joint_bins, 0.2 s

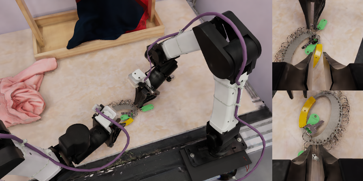R joints 15 108 56 -48 -59 -102, 233 -108 27, -32 81 -50, 93 37 1, 13. L joints -66 97 14 69 -6 -1, 166 -26 58, 49 -84 -24, -87 -50 0, 20. Camera -118 3 724, 50 -15 -85, -30 -95 -1

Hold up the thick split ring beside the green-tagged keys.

128 128 128 128 128 128 36 128 128 128 128 128 128 56
